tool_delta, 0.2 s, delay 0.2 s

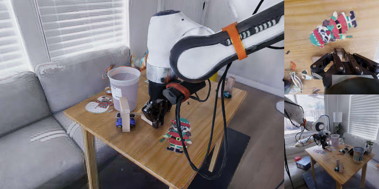R 58 417 500, 0 100 -1, -72 -1 -70, 24. Camera 434, 1 52 85, 100 -1 0

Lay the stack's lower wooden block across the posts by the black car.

R502499481501501499476
